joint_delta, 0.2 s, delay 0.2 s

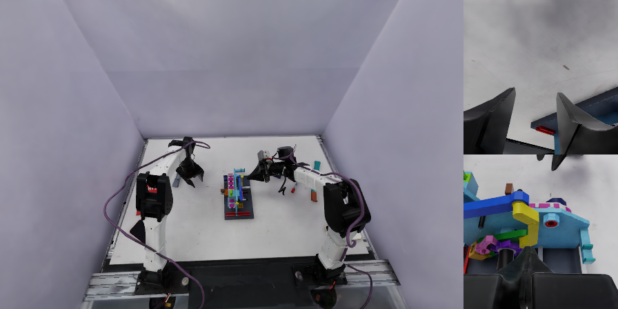R joints 13 111 71 -5 -73 -42, 379 -56 149, -1 98 -20, 100 1 -2, 0. L joints -10 131 112 -71 2 -51, 411 203 66, 0 -3 -100, 66 -75 3, 47. Camera -55 41 878, 62 -2 -79, -4 -100 0

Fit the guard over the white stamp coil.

L493406406588239167499
